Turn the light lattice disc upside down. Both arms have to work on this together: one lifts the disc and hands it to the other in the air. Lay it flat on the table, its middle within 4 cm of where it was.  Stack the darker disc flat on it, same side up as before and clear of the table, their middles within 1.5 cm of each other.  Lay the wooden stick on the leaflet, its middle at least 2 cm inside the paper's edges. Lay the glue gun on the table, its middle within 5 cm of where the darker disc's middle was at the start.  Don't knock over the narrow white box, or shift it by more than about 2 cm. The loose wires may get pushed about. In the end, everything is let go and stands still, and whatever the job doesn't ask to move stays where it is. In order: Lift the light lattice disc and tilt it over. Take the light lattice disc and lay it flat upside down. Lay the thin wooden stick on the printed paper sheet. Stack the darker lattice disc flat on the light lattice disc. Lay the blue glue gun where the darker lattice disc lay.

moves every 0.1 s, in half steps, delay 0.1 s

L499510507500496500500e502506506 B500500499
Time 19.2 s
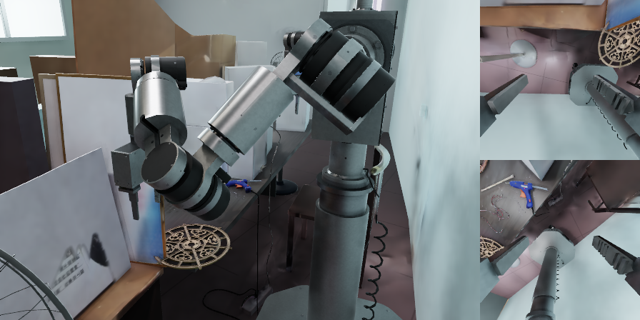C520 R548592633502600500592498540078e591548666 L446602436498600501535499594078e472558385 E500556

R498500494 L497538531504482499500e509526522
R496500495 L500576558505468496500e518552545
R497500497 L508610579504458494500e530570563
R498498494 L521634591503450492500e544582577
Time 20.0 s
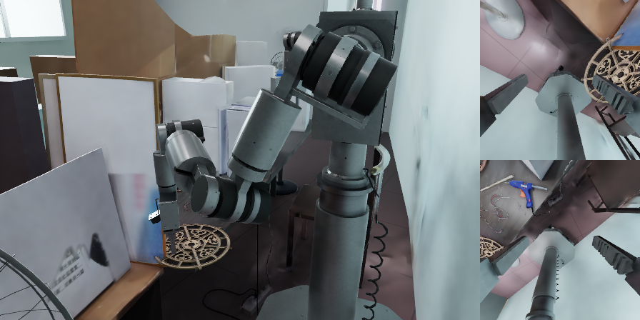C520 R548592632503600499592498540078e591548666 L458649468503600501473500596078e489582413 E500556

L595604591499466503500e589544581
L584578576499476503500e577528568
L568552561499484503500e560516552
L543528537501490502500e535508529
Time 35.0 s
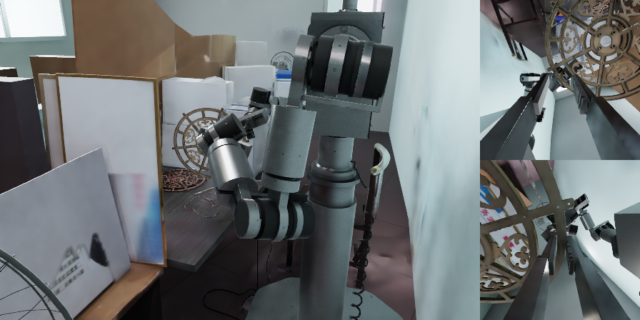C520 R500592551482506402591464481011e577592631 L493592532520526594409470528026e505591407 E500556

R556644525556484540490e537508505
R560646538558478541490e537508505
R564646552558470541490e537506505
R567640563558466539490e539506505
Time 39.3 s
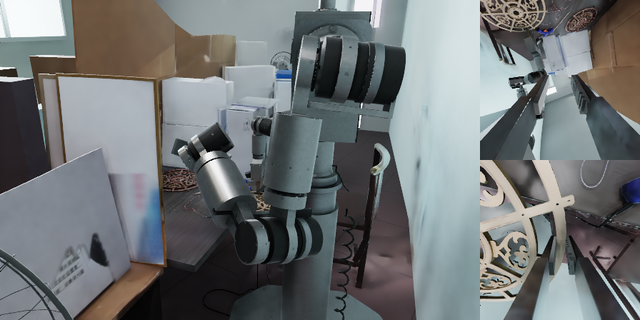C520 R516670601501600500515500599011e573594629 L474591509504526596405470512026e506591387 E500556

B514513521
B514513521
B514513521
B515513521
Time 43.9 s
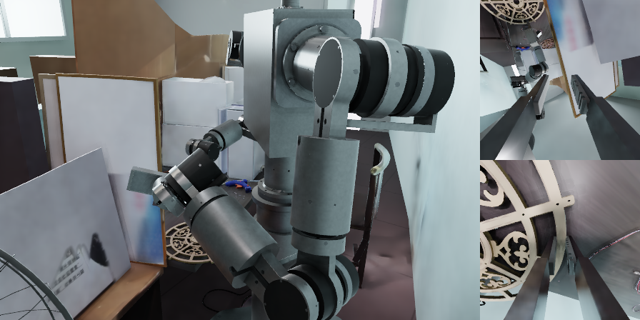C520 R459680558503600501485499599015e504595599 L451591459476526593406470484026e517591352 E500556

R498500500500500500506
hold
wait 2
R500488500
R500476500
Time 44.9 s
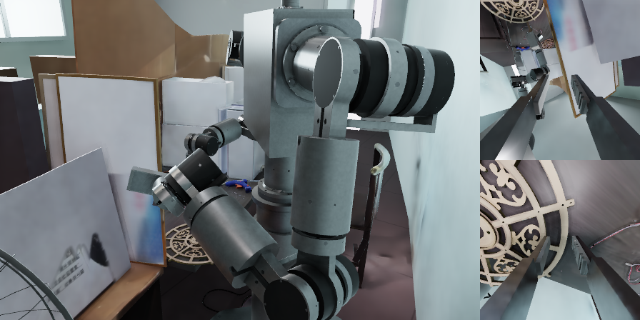C520 R459674557504600501484500599026e504595599 L451591459476526593406470484026e517591352 E500556

R500476500
R500488500
hold
hold
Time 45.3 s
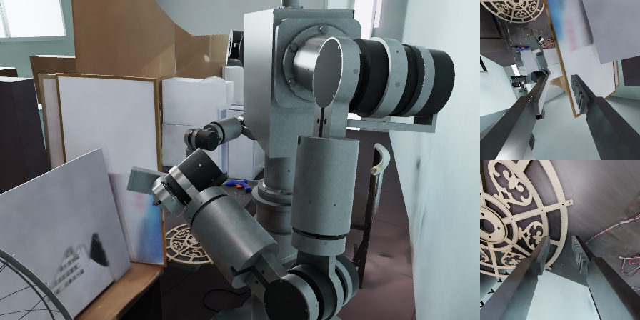C520 R459670557504600501484500599026e504595599 L451591459476526593406470484026e517591352 E500556

hold
R497500504500504500500e500500500
R488498512500512502500e502500500
R478494523500522502500e504500503
R470494535500534502500e506500503
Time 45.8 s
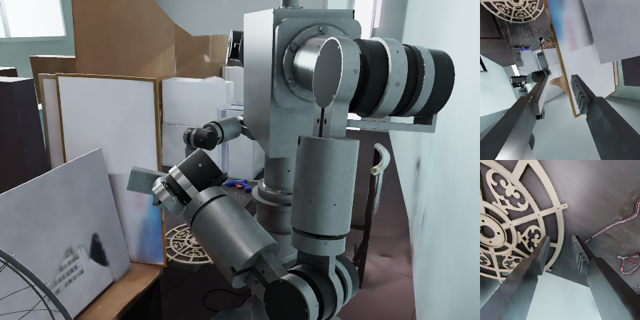C520 R456669559503600500493500600026e504595600 L451591459476526593406470484026e517591352 E500556

R464492547497544504500e509500506
R460490558497552504500e511500508
R459490572497560504500e511502506
R464490583495566503500e515502507
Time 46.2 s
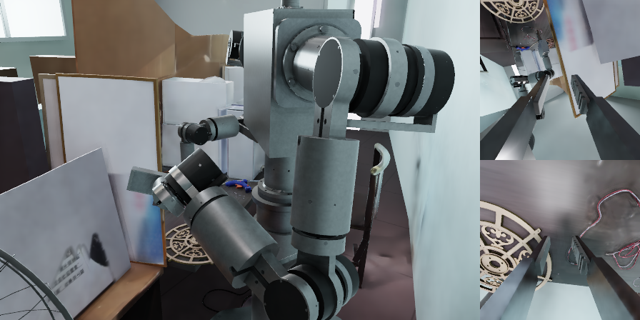C520 R449667571500600499527501596026e506595601 L451591459476526593406470484026e517591352 E500556

R470492592495572503500e515502505
R479492600494576501500e518502503
R490494604494580501500e518502503
R500496606494582501500e520502501
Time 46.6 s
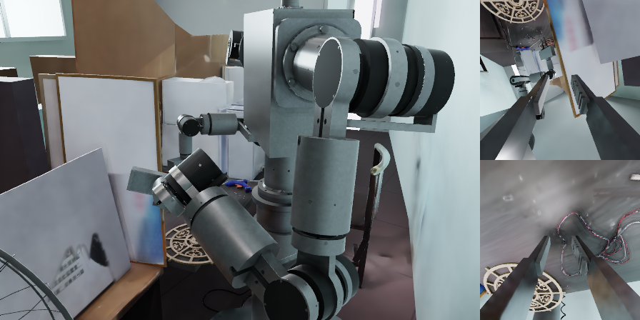C520 R443665592496600496575505566026e509595602 L451591459476526593406470484026e517591352 E500556

R512498608492580501500e518504499
R525502606492580499500e519504497
R536506599492580499500e519504495
R543506591492578499500e519504493
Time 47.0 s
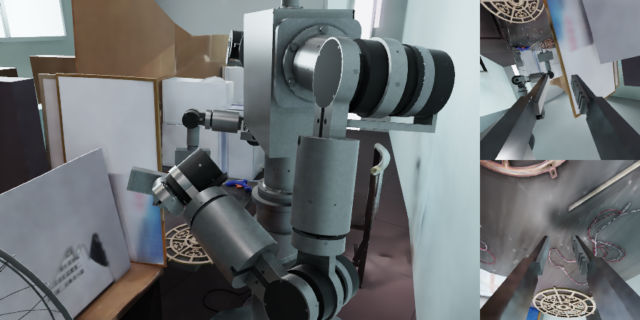C520 R447665617492599493600508502026e513596602 L451591459476526593406470484026e517591352 E500556

R551508580492574497500e515504492
R555510570492568497500e515504493
R555510560492560499500e514502492
R553510548492554499500e512502492
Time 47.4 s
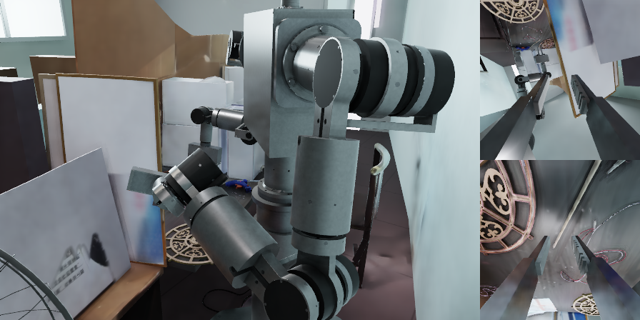C520 R457667632490599492589505456026e516597600 L451591459476526593406470484026e518591352 E500556

R549510537492546497500e509502493
R540508529494536497500e507502495
R529506519496526499500e505500495
R519504509498516500500e505500497
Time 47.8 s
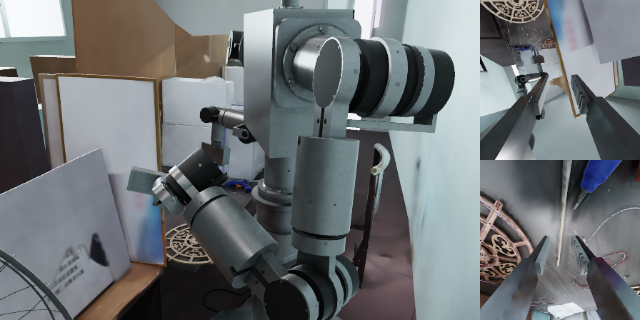C520 R467669639489599491571501429026e519597599 L451591459476526593406470484026e517591352 E500556

R506500503e502500500
hold
hold
hold
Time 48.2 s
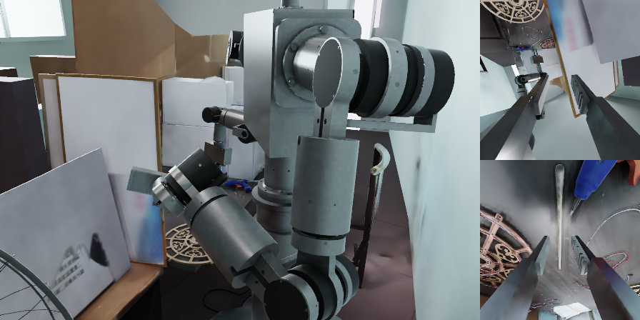C520 R469669640489599490567500426026e519598598 L451591459476526593406470484026e517591352 E500556

hold
R500512500
R500524500
R498528500
R498526500
R498520500
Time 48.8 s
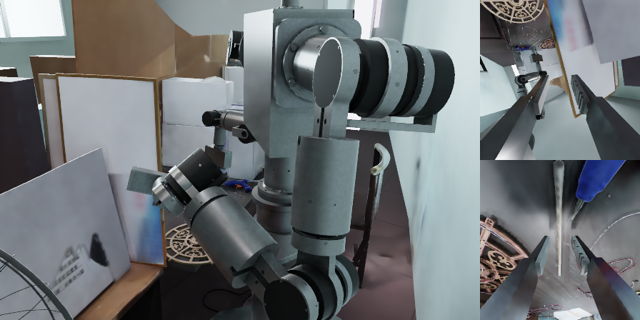C520 R469674640489599490567500425026e519598598 L451591459476526593406470484026e517591352 E500556

R498520500
R498522500
R500516502
R500510502
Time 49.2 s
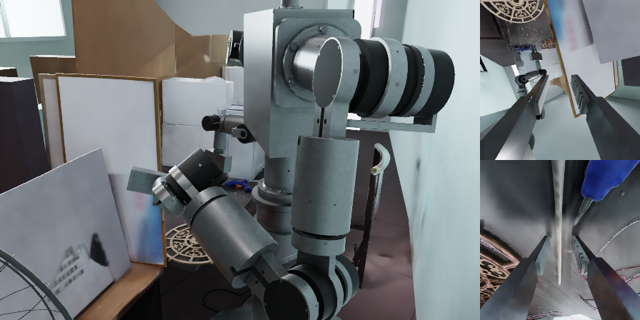C520 R469679640489599490567500425026e518598598 L451591459476526593406470484026e517591352 E500556

R498504500500500500473
R500500500500500500473
R500500500500500500493
R500500500500500500493
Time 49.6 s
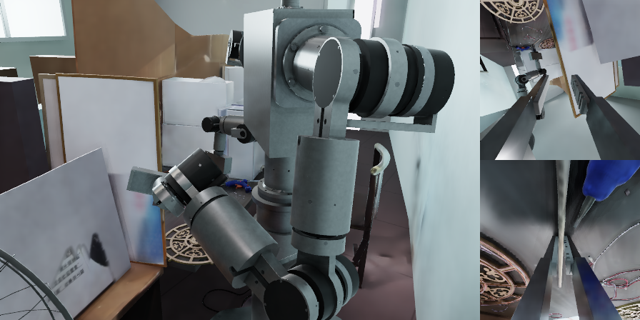C520 R469680639489599490567500425007e518598598 L451591459476526593406470484026e517591352 E500556

R500498500500500500493
R498486500
R500476500
R500474500
R500474500
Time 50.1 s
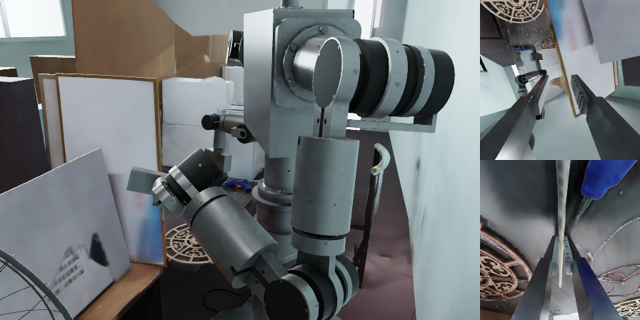C520 R468676640489599490567500426007e518598598 L451591459476526593406470484026e517591352 E500556

R500472500
R500472500
R500474500
R500486500
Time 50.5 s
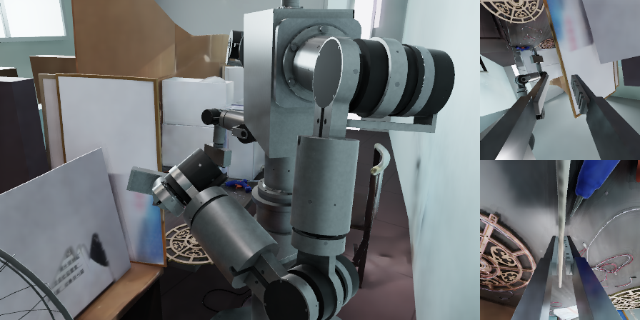C520 R468671639489599490567500426007e518598598 L451591459476526593406470484026e517591352 E500556

hold
hold
hold
R495500495e498500500
R478500484498500502493e492500501
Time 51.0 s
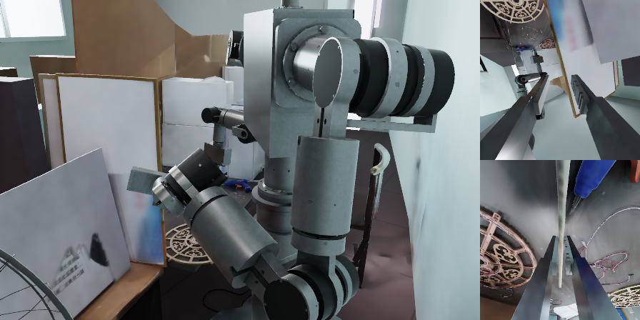C520 R468670639489599490567500426007e518598598 L451591459476526593406470484026e517591352 E500556

R456502470495500503493e482500501
R435502454493500503493e473502502
R417500439491500505493e465500500
R405498423491500507493e460500499
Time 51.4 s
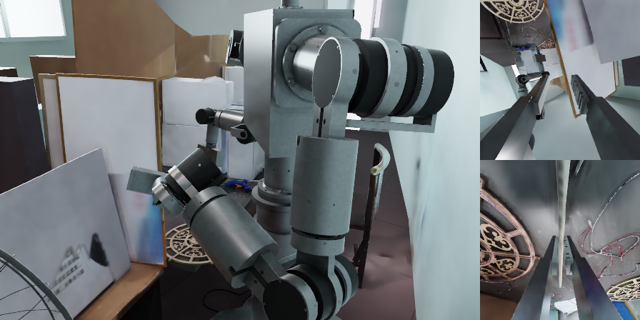C520 R455670629487598485566498425007e513598598 L451591459476526593406470484026e517591352 E500556

R398496410489498504493e454498498
R395494399488498502493e445496499
R395488389489500502493e442494496
R398484381489500502493e440492494
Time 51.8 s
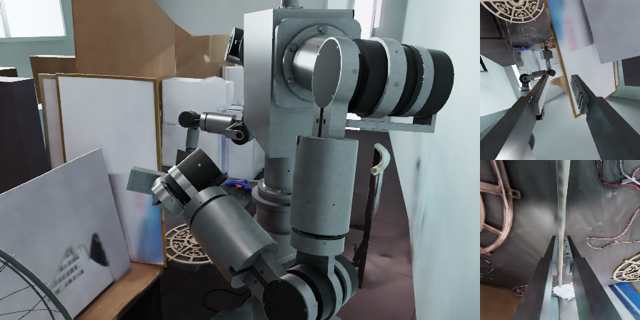C520 R436669611485596478566493425007e504597598 L451591459476526593406470484026e517591352 E500556

R407482379490500498493e436488493
R415480380494502497493e432484493
R424480384497502495493e435482491
R435480392497504495493e433478489
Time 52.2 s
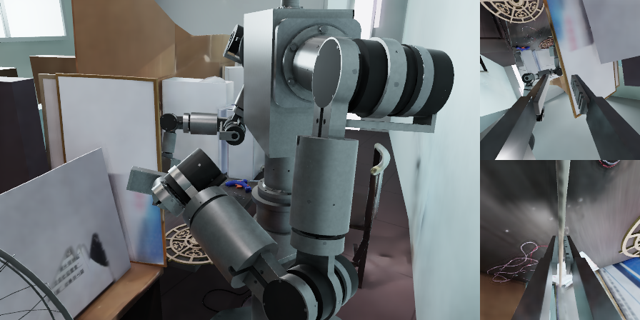C520 R416666585486595473564488424007e490595597 L451591459476526593406470484026e517591352 E500556

R446482400501506494493e437476487
R454484411505508493493e438472485
R460486426507510495493e442470486
R464490439509512495493e446470485
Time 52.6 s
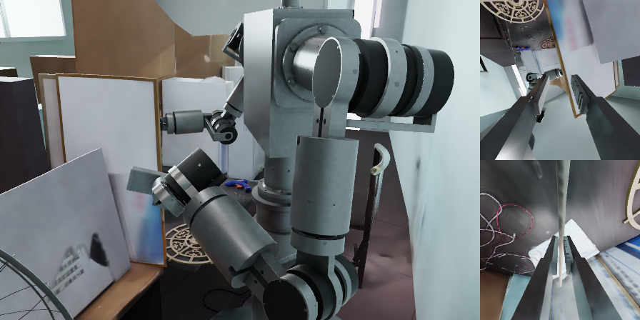C520 R404662562489596476556486419007e475588593 L451591459476526593406470484026e517591352 E500556

R469492454511512496493e448468483
R469492466511514498493e454470484
R471494477512514500493e460470485
R474494485512514500493e464472486
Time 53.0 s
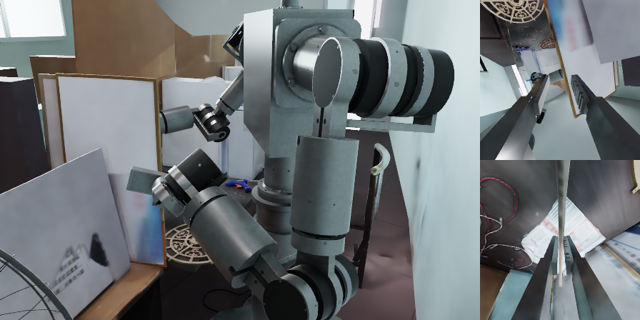C520 R398661555489598484547491412007e466583590 L451591459476527593406470484026e517591352 E500556

R475494494510514502493e470474487
R476494500510514504493e475478490
R482494501508512501493e479482490
R486496502506506501493e485486491
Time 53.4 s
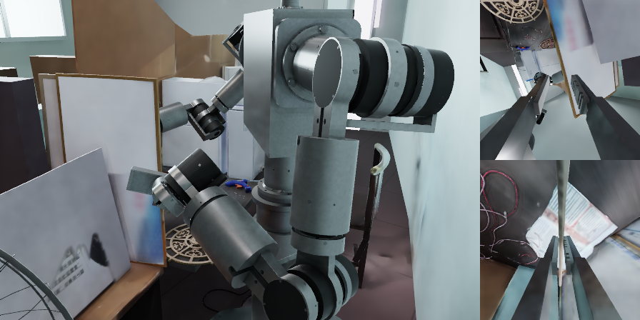C520 R393660554487599494537499407007e459578588 L451591459476527593406470484026e517591352 E500556

R492496501e492492497
Re498498500
hold
hold
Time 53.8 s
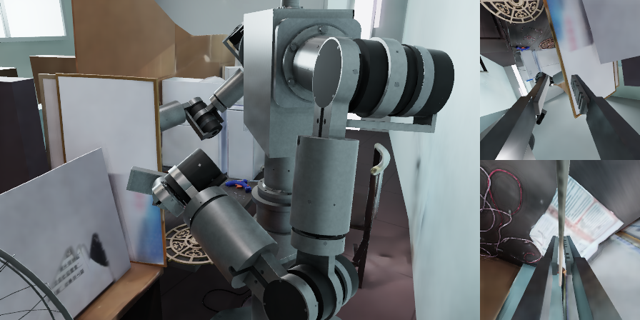C520 R392660554487599495536500407007e458576587 L451591459476527593406470484026e517591352 E500556

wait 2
R498512500
R498524500500502500493
R500526500
R500526500
R500526500
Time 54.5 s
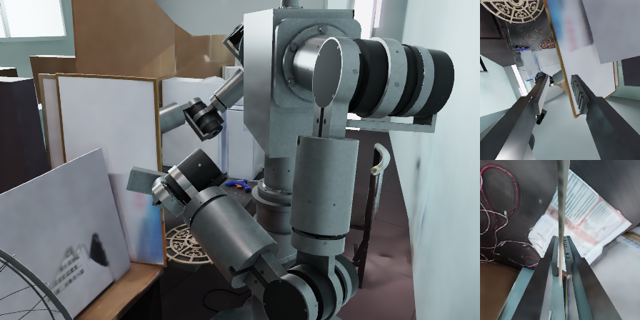C520 R391665554487599495534500406007e458576585 L451591459476527593406470484026e517591352 E500556

R500526498
R498526498
R498526498
R500526498
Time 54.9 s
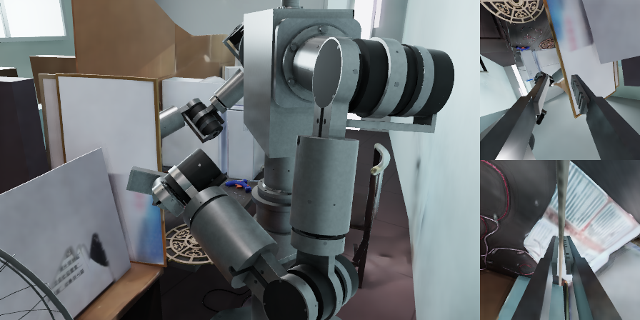C520 R391672555487599495534500406007e457576580 L451591459476527593406470484026e517591352 E500556

R500524500
R498520500
R498518498
R500514498
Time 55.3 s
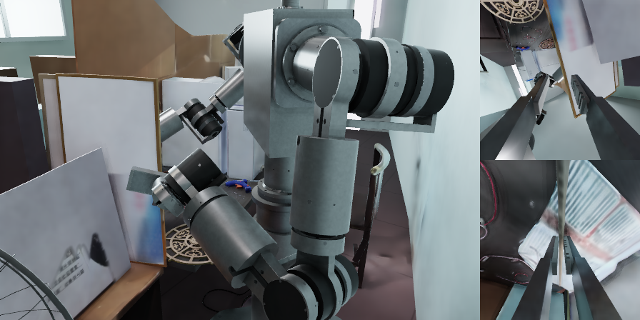C520 R391676555487599495534500406007e457576576 L451591459476527593406470484026e517591352 E500556

R500508498
R500504498500502502519
R500500498500500502519
R502502502502500500507
